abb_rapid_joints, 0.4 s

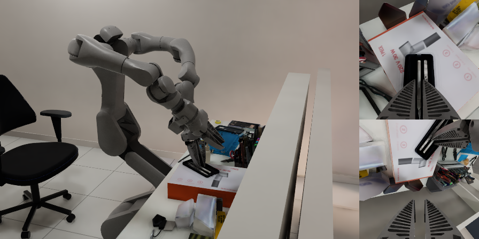R joints 51 -67 -152 -82 -63 38 -20, 643 -338 259, 55 45 -71, -22 89 40, 24. L joints -10 -9 112 -64 -149 35 45, 528 -214 92, 31 -20 -93, -53 -85 0, 15. Camera 964 -1665 852, -32 88 -34, 94 34 0
T_ROB_R: MoveAbsJ [51.2,-67.2,-152.3,-82.0,-62.6,38.1,-20.1], vmax, fine, tool0;
T_ROB_R: g_MoveTo 23.5;
T_ROB_L: MoveAbsJ [-9.6,-9.4,112.3,-63.8,-148.5,35.1,45.5], vmax, fine, tool0;
T_ROB_L: g_MoveTo 15.0;

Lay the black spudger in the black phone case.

T_ROB_R: g_MoveTo 24.5;
T_ROB_L: MoveAbsJ [-9.6,-9.3,112.3,-63.9,-148.2,34.7,45.4], vmax, fine, tool0;
T_ROB_L: g_MoveTo 13.4;
